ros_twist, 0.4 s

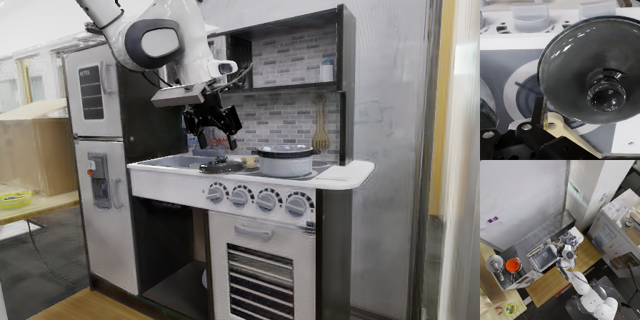R 684 -21 57, 34 -2 -94, 0 100 -2, 89. Camera 114 -472 145, 81 56 -16, 56 -83 -4

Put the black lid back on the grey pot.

twist: {linear: {x: 0.002, y: 0.001, z: -0.019}, angular: {x: 0.00, y: -0.01, z: 0.00}}
gripper: {position: 0.089}
